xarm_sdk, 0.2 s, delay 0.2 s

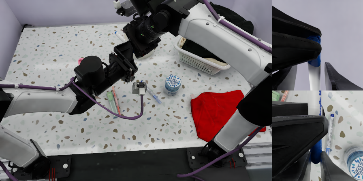R 302 -49 241, 45 38 -81, 64 -77 0, 12. L 325 -26 243, 65 -76 0, 17 15 -97, 30. Camera -136 -21 718, 52 -2 -85, -6 -100 -1
right.set_servo_cartesian([301.8, -49.1, 240.8, 180.0, -35.8, 40.1])
right.set_gripper_position(115)
left.set_servo_cartesian([325.2, -25.8, 242.6, -90.1, 12.9, -139.3])
left.set_gripper_position(296)

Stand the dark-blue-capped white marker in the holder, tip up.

right.set_servo_cartesian([300.7, -47.5, 240.7, 180.0, -35.8, 40.3])
right.set_gripper_position(0)
left.set_servo_cartesian([326.4, -25.3, 238.3, -91.0, 12.7, -139.3])
left.set_gripper_position(0)
